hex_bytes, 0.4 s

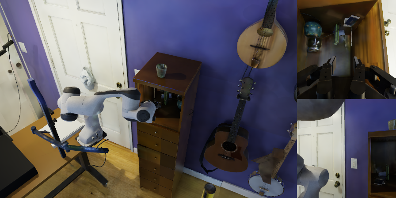R 22 976 1128, 17 46 87, -98 -1 19, 35. Camera 858, 0 64 77, 100 1 0

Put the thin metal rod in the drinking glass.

A437CDCD36C571377A96D
